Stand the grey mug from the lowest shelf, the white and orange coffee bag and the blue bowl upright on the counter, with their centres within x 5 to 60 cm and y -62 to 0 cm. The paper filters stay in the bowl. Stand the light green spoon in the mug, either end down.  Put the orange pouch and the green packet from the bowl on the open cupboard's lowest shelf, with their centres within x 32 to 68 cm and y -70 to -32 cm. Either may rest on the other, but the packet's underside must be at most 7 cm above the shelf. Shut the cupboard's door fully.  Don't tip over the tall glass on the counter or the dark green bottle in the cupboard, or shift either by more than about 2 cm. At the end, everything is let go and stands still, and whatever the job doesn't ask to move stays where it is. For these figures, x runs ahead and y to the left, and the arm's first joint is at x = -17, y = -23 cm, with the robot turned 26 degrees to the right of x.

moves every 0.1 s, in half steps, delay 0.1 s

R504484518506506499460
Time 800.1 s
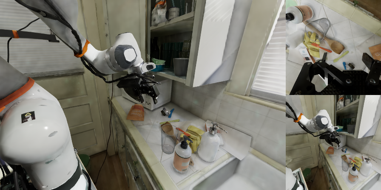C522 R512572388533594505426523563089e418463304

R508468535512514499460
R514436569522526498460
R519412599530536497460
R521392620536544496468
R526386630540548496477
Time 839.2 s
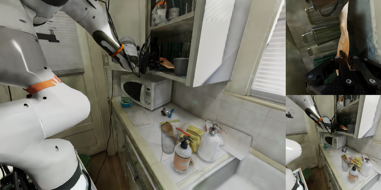C522 R539525461593515533478596519014e430469345

R484542520501494506490
R488534515501494506490
R489530513501494508490
R491530511501494508490
R491526509503496508490
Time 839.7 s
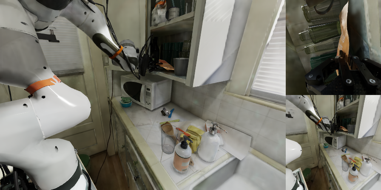C522 R538529463593515534478596518014e427471349

R494518505
R494514503
R494512503
R494510501
R496506500
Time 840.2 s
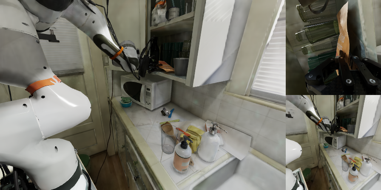C522 R538531464592516535476595519014e427471350

R496504498
R498504498
R498504498
R498504498
R498502498498500500520
R500502496498500500520
R500502496498500500520
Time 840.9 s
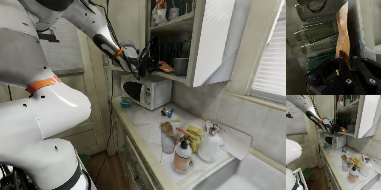C522 R538531464592517536475595519014e427471350

R502498496500500498512
R504494498
R504492498
R504492498
R504492498
R504492498
R502492498
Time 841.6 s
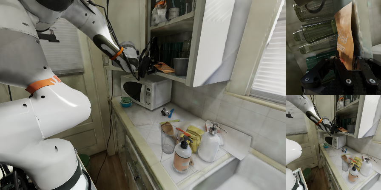C522 R537532464592518536475595518034e427471350

R502494498
R500496498
hold
hold
hold
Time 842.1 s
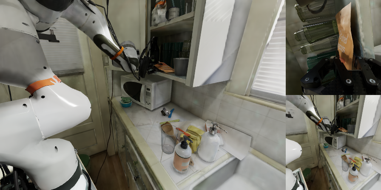C522 R538532464592517536476595518034e427471350

hold
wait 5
R479500490
R456498483
R435496475
R422498470
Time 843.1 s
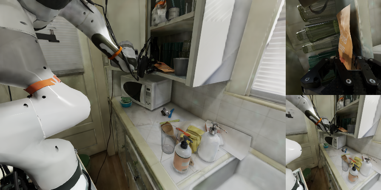C522 R534530463592515536477595519034e427470347

R432502465501500506500
R446508466501500510500e515476436
R468496443515504523500
R482470424529508527500
R495428396552516537500
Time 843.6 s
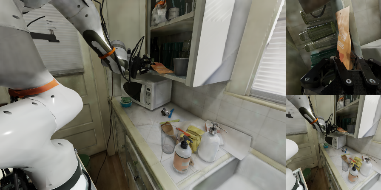C522 R524531458592517536474594522034e431465335

R501388375571522539500
R508372366581528540500
R513374364585532541500
R526398372585536543500
R542422385583540543500
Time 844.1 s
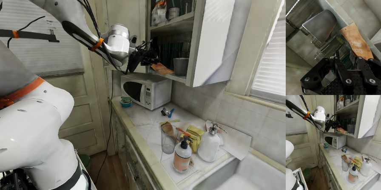C522 R529518435589532532455564562034e412466325

R560444401581544543500
R571458414579546544500
R577464427577544542500
R580466437575544542500
R565470455562534534500
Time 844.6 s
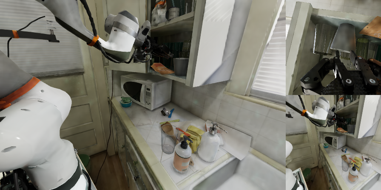C522 R542512416588542523466519592034e410465318

R553466472551526527500
R532464495536516514500
R515462508523508506500
R506460515514502500500
R502458516512500499500
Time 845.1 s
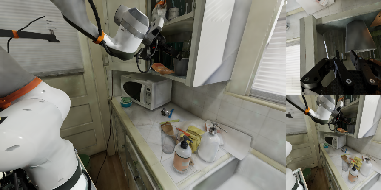C522 R552513407583552520483489598034e415464317

R502456516510500499500
R502456514510500497500
R501462512506500497500
R501476506
R500488502
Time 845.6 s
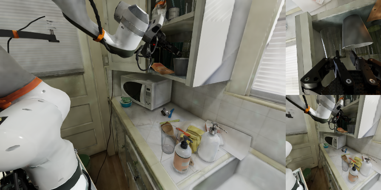C522 R552510409583551522484485598034e415464317

hold
hold
R498502496
R498502496
R498502496
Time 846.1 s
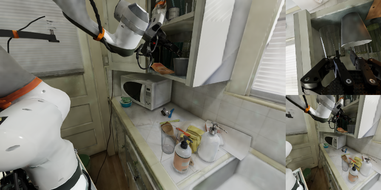C522 R552508409583550522483485597034e415464317

R498502496
R498502496
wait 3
R517504506500506500506
R536508516500514500506
R558512520501514506505
R579510526501508510500
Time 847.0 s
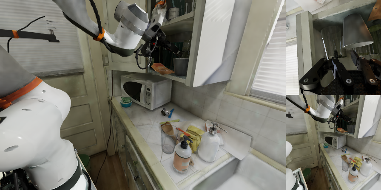C522 R552509409584551519486486598040e415464317

R583518525503502514500
R579528526504500516500
R561536524502498516500
R543538522502498514500
R528536519501498510500
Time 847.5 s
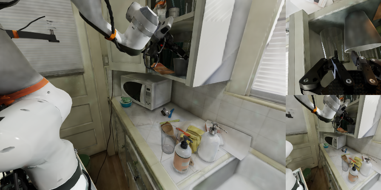C522 R562514412580558516490486598040e427462321

R520534516501498508500
R515522512
R513510513
R513502513
R511500513
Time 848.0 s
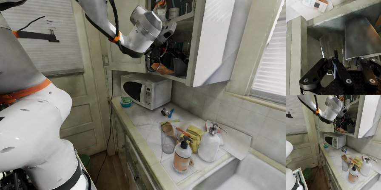C522 R563519412577561516491486599040e431462322

R511500513
R511500511
R511500511
R509500509
R507500505
R502500502
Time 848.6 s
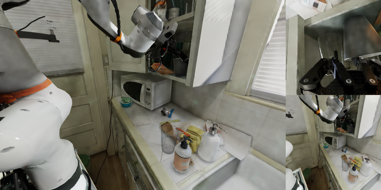C522 R564519414577562517490485598040e432462323

hold
hold
hold
R498498498500500500460
R498498498500500500460
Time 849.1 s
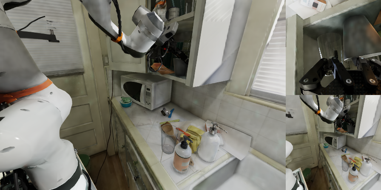C522 R565519414577562517490485598039e433462323

R498498498500500500463
R498498498500500500472
R498500498500500500481
R498502496500500500490
R499504494500500500491
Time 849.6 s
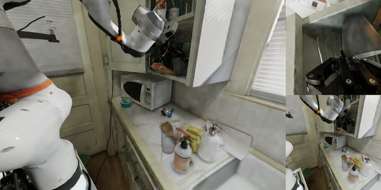C522 R565518414577561518490485598010e433462323

R499504494500500500491
R499504494
R499504494
R499504494
R498504496
R495496494504504502491
R491488495508508503491
R483478496510510503491
